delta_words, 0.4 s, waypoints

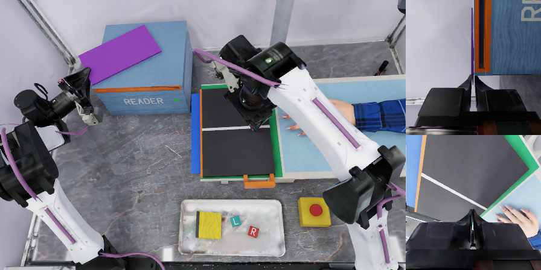R 60 655 346, -14 97 20, 82 0 57, 0. L -403 676 550, 71 0 70, 0 100 0, 4. Camera 835, -9 89 44, 100 10 0

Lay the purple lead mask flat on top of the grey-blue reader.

R right 13 down 1 near 1 tipnear 2 cw 1 tipright 1 L right 1 up 1 tipaway 0 open 31
